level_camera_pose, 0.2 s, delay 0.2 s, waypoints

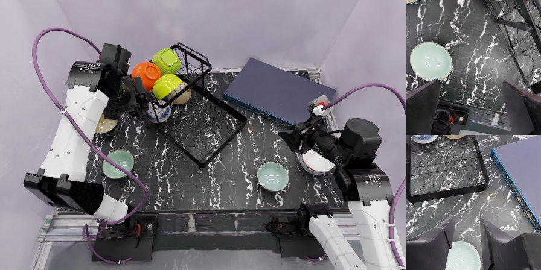R 232 564 350, -56 27 78, 81 0 58, 31. L -243 571 426, -13 88 45, 96 0 28, 76. Camera 850, -2 86 51, 100 2 0
R558641337444527578581500558031 L439643356487588545596500528076

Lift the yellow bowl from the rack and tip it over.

R558641337445527579582500558030 L449630374484577562586480547077
